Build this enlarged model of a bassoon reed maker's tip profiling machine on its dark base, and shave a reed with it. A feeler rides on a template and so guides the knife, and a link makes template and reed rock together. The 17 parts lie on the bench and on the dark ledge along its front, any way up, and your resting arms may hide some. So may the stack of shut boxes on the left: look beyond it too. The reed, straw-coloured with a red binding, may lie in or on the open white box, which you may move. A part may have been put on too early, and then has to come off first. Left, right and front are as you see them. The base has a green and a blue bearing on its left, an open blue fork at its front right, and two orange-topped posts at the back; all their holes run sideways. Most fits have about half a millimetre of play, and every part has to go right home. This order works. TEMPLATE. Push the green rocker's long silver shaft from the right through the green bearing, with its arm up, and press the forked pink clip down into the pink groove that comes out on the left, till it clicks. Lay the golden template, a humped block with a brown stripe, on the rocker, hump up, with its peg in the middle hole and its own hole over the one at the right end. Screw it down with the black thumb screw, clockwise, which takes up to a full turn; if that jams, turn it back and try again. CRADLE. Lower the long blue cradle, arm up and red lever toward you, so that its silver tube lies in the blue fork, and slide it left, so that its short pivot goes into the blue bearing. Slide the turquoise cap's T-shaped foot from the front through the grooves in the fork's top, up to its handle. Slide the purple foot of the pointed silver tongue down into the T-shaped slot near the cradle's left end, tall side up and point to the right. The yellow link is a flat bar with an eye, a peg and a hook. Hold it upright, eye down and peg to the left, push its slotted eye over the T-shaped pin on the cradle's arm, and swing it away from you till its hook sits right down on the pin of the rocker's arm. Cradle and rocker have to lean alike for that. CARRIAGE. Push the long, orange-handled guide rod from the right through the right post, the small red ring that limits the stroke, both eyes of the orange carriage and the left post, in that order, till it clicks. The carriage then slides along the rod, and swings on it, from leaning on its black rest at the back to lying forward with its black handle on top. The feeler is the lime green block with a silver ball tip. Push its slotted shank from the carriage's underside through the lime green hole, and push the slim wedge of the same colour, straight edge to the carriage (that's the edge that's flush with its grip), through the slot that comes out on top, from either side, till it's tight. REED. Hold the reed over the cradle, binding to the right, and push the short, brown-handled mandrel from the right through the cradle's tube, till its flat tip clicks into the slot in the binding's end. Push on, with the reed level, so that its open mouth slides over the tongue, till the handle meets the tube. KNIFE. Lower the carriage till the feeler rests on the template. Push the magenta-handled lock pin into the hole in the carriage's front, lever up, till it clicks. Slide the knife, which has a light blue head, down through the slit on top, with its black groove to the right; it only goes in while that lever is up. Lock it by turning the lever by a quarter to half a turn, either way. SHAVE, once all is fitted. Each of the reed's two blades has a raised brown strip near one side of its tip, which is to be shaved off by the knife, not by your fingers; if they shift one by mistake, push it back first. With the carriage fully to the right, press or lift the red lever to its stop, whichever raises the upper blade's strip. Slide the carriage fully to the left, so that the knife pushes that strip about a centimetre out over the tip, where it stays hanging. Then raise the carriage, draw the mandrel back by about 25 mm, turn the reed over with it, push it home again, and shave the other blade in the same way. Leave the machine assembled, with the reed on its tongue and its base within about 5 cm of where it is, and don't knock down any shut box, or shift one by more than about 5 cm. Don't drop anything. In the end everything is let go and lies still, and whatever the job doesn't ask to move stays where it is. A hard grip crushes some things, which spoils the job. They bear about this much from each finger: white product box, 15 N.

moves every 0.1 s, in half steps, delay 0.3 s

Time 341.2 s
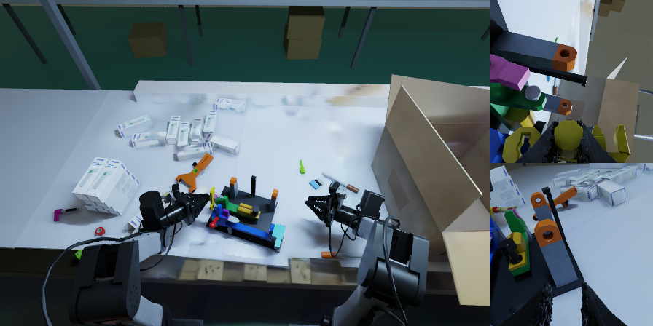C551 R551687359418518554557524579022 L467680360576521561507403525014

L500488502
L500486502
L500488502
L500488502
L500488502
L500490502
L500492500
L500494500
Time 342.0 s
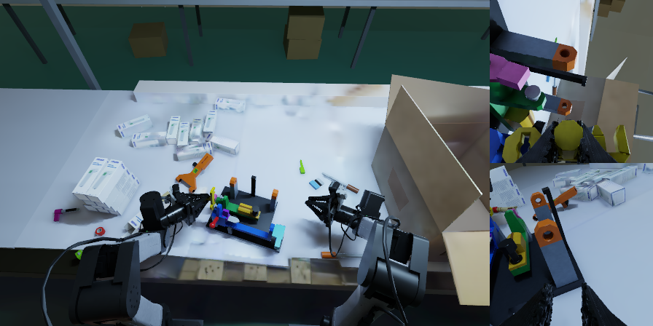C551 R551687359418518554557524579022 L467680360576521562506403525014

L500494500
L500496500
L500496500
L500496500
L500496500
L500496500
L500496500
L500496500
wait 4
